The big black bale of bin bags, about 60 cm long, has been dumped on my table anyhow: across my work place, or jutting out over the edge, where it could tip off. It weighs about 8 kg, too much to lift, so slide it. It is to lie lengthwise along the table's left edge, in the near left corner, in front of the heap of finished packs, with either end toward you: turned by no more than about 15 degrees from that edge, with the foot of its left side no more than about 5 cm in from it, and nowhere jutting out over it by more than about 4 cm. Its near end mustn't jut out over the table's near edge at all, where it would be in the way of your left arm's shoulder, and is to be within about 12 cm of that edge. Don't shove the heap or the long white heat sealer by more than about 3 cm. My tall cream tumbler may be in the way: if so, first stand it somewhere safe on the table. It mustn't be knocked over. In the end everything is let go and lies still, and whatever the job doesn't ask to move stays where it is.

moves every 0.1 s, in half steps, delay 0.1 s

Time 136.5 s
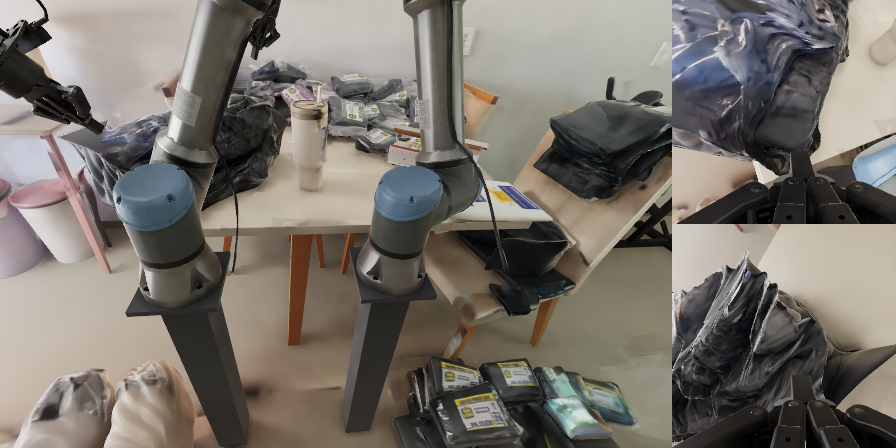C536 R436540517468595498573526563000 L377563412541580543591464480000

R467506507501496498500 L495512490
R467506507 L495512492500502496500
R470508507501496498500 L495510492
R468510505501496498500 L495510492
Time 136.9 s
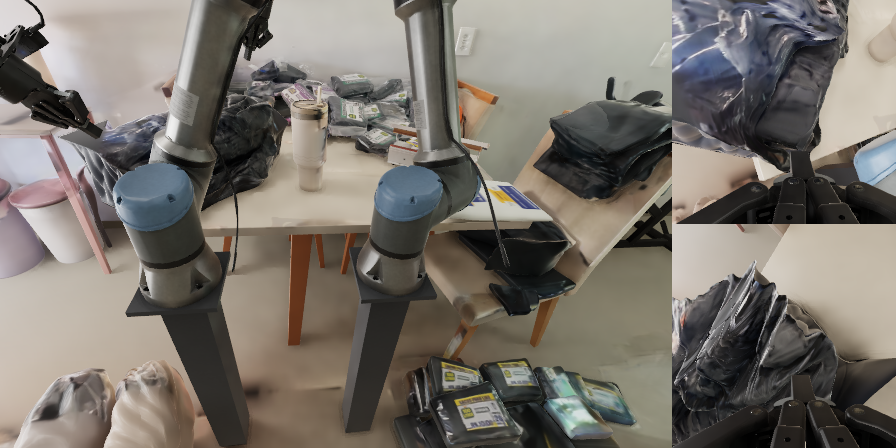C536 R430541518469595498572525564000 L376564410543580543590462480000

R467508507 L497510491501502498500
R465508506502496497500 L495512492
R467508507 L495512492499504497500
R468508505502496497500 L495510492
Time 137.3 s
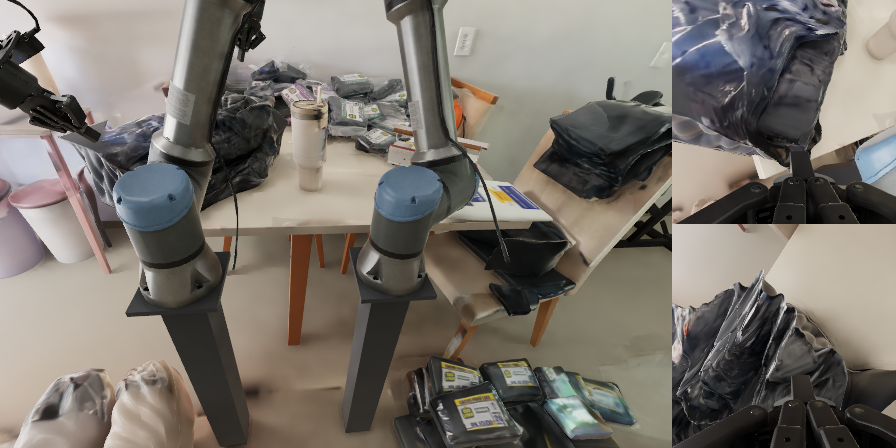C536 R425543519470595498571524566000 L375566409544579543590461478000

R467508507 L495510492499502497500
R468508505499496497500 L495508492
R468510505 L495510492501502498500
R469510504500496496500 L495512492
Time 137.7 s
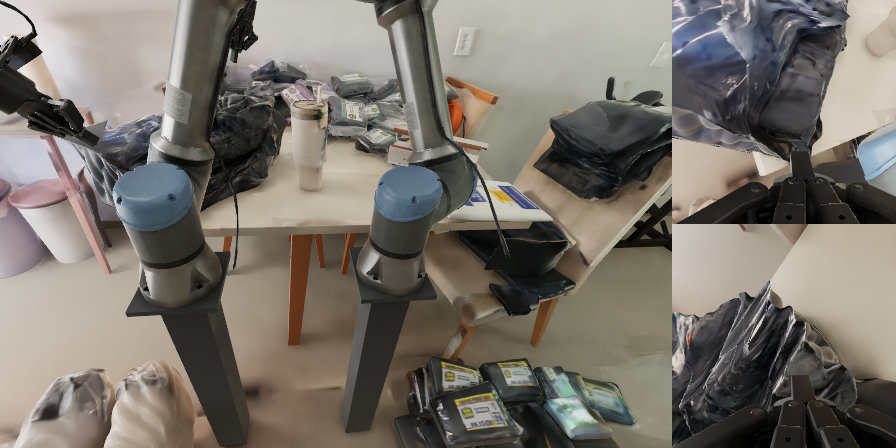C536 R419544521471596498570523568000 L374568408546578542589460478000

R466510504 L495512492500502496500
R466510504502496497500 L497512493
R466510504 L497512493
R466510504502496497500 L495510492501502498500
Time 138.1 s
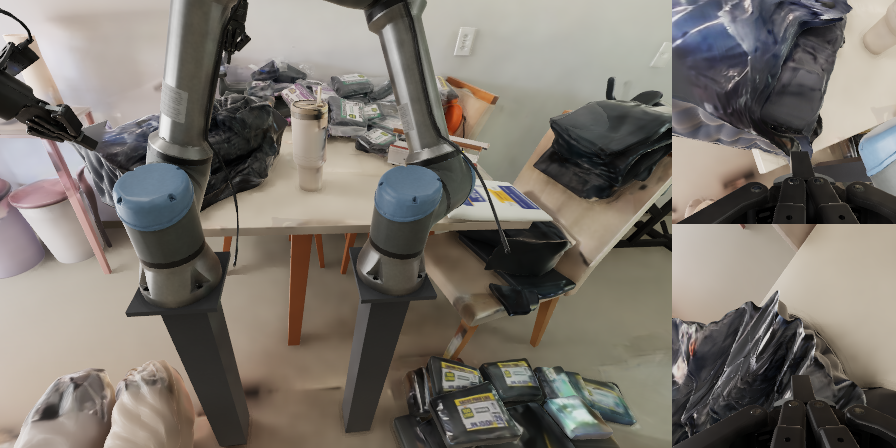C536 R414546521473596498569521569000 L374570407547577542588459477000

R466508504 L495512492
R469510504502496497500 L497510493
R469512504502496497500 L497510493501502498500
R469512504500496496500 L497512493
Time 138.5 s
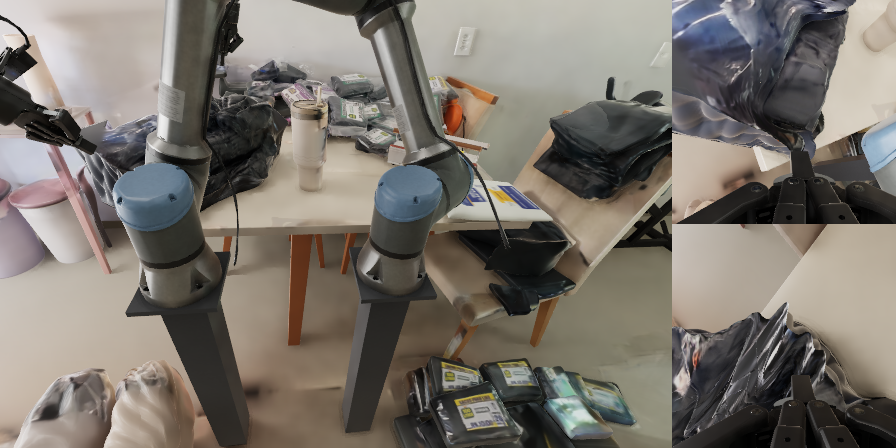C536 R408547522475597498568519571000 L373572406548577542587458476000

R467512503500496496500 L497514493500504496500
R468512501 L497514493
R466512502502496497500 L497514493
R467512503 L496512495
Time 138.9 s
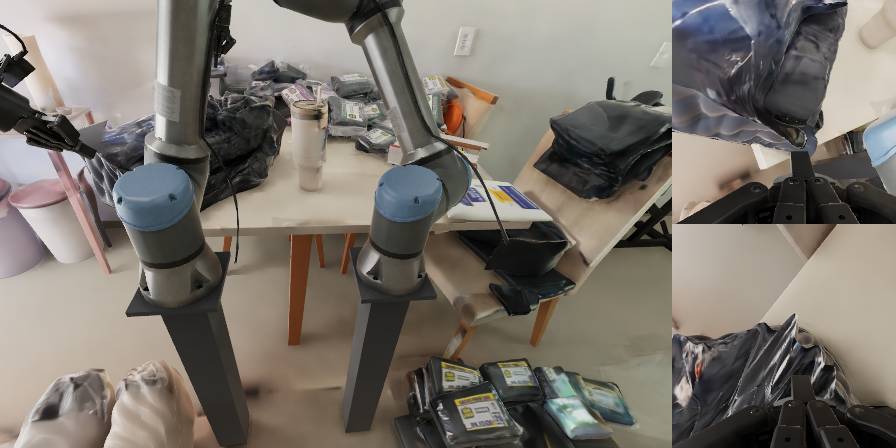C536 R403549523477597498567517572000 L373574405551575542586456474000

R467512503502496497500 L496512495501502498500
R470514502502496497500 L498512496
R469514499502496494500 L499514494500502496500
R471516498502496494500 L498514496
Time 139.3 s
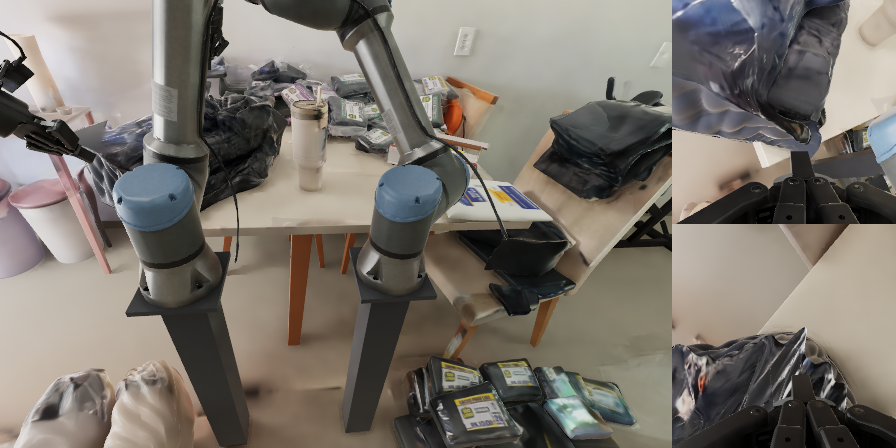C536 R397551523479598499566515574000 L372576404552575542586456473000

R469516497500496496500 L498516496500502496500
R469518497502496497500 L498516496
R469518497502496497500 L498516496502504497500
R471518498503496495500 L498516496
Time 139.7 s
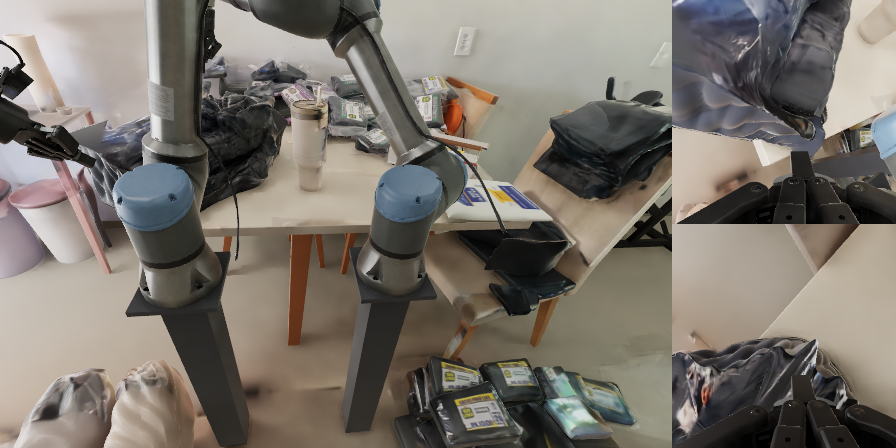C536 R392554523482598500564512576000 L372579404554574541584454472000

R471518498500496496500 L498516496
R471518498500496496500 L498514496499502497500
R473520494500496496500 L499516497
R474522493503496495500 L499518497500502496500
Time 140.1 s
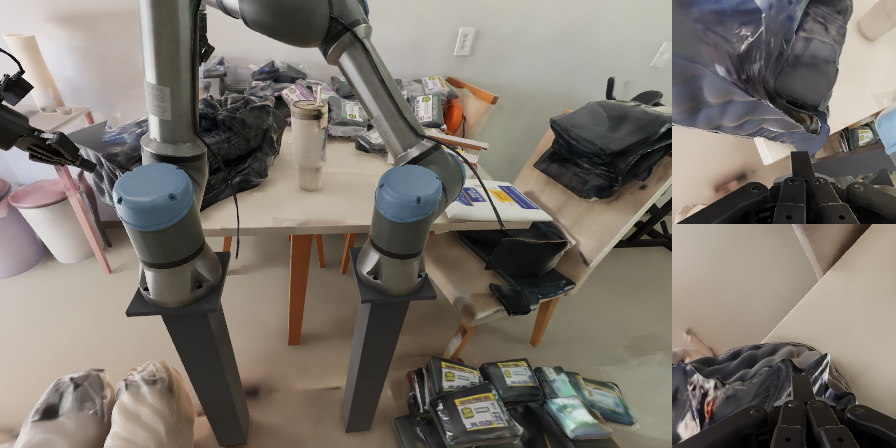C536 R387557522485599500563510577000 L371581403555573541583453471000

R478524490503496495500 L498520499
R477524492502496497500 L498520499502504497500
R475524491500496496500 L500520500
R475524491500494496500 L500520500502504497500
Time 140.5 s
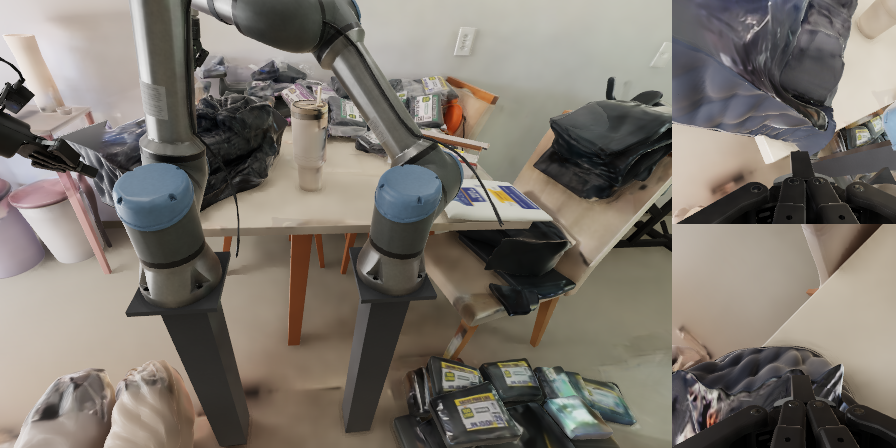C536 R383560521487599501561507579000 L371585403557571541582452469000

R476524489502494494500 L500518500
R479524491502496497500 L500518500500502496500
R479526491502496497500 L502518501
R483528489500496496500 L502522501500502496500
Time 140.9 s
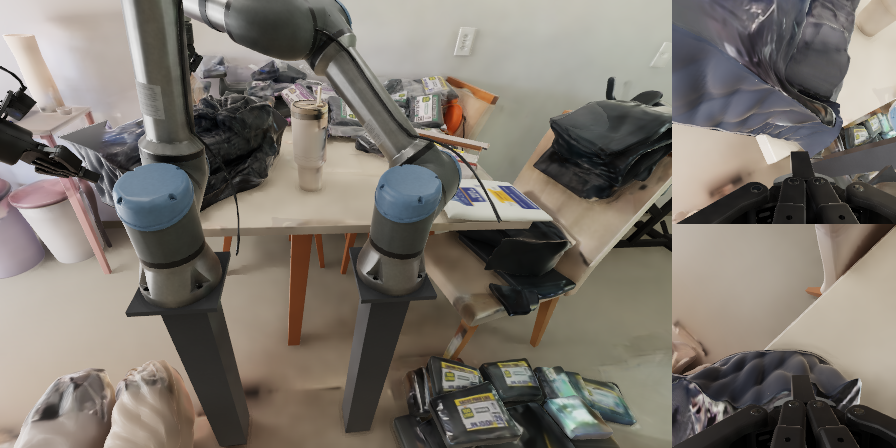C536 R379564519490599502559505581000 L371588403559570541581451468000

R484532487500496496500 L502522501
R486528489500496496500 L502522504502502497500
R487528491 L502518504
R487522491502496497500 L502518504501502498500
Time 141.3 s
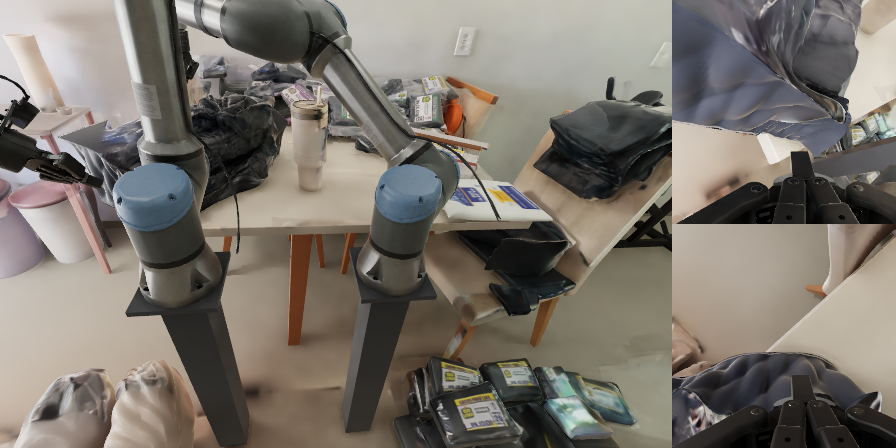C536 R376569517492600502557503582000 L371591403560569541580449467000

R488524492 L501516503501502498500
R489522491 L502514504
R490520493499498497500 L501512503
R494516494 L501508503
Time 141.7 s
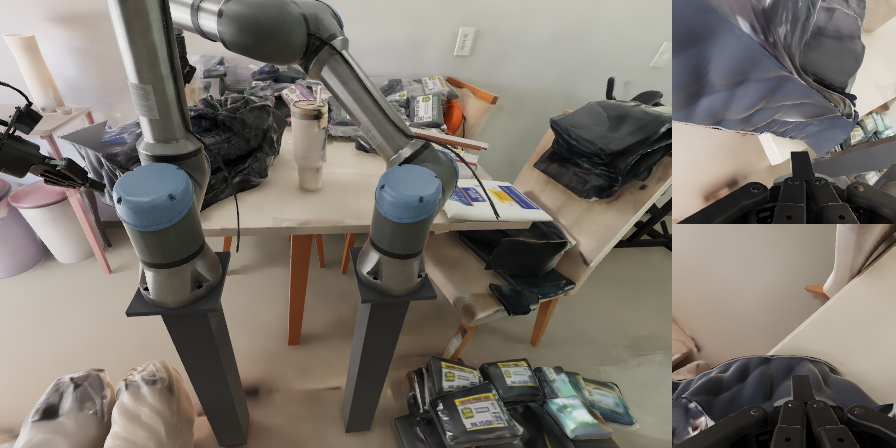C536 R375573516494600503556501583000 L371594404561568540579449466000

R495514497 L500508504
R497514498 L501508506499500497500
R494512498 L501510506
R497514498 L502510504
